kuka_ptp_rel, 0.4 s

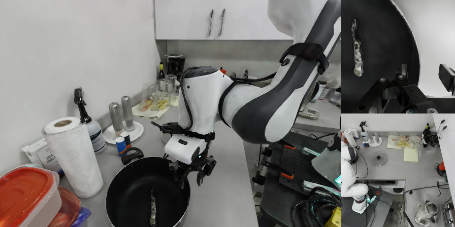R joints 26 25 18 -128 -13 151 -84, 376 388 99, -2 1 -100, -67 -75 0, 49. Camera 253 641 494, 55 -68 -48, -78 -63 1

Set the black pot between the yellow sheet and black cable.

PTP_REL {A1 0.07, A2 0.28, A3 -0.17, A4 -0.14, A5 -0.01, A6 0.56, A7 -0.01}
GRIP(10.2)
